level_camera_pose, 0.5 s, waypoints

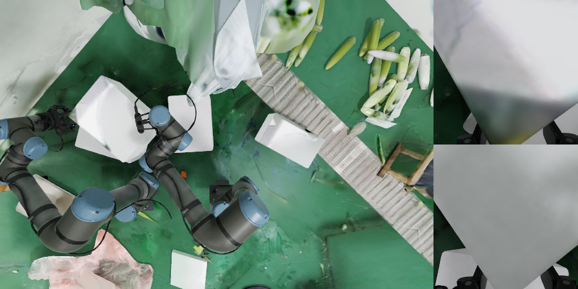R -306 1122 -4, -33 94 -8, -20 2 98, 58. L -700 1126 21, 39 91 16, 26 5 -96, 60. Camera 1565, 0 99 -10, 100 0 0
R424780249467594492480502598058 L325781255539591516526505404060

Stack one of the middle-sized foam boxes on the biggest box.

R419779251467594490475501597047 L321781252538591518531506405051
